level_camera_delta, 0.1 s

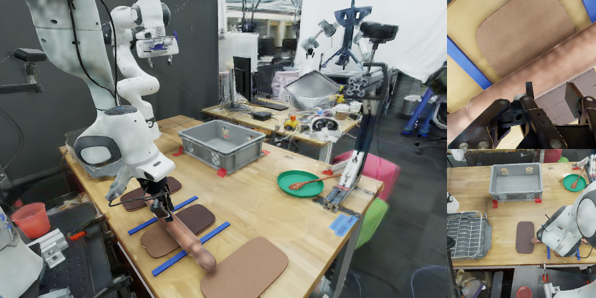R -188 462 526, 17 98 7, -12 -5 99, 41. Camera 546, -2 43 90, 100 5 0

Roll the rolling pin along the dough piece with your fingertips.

R488513493503500498501
